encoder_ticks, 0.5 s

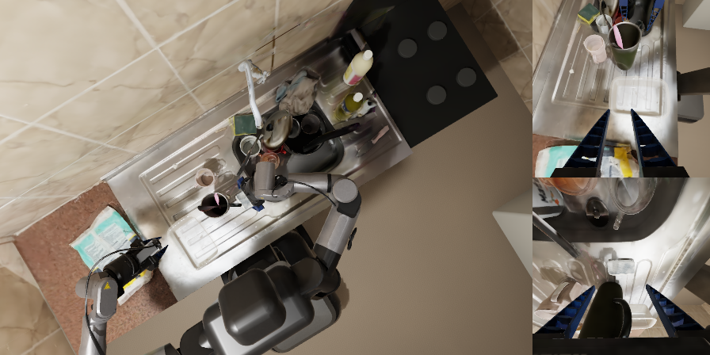R joints -64 -72 59 -114 86 -70 -129, 328 -131 94, -3 33 -94, -100 -8 0, 91. L joints -72 101 -63 -110 -46 -62 -29, 340 221 222, 10 -57 -82, -98 -17 0, 35. Camera 312 -216 1423, 3 -2 -100, -51 -86 0
1322,1227,2714,755,3026,1252,579,91,1225,3197,1327,795,1528,1339,1714,35

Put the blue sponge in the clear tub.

1341,1244,2740,763,3069,1268,566,92,1225,3197,1327,795,1528,1339,1714,35
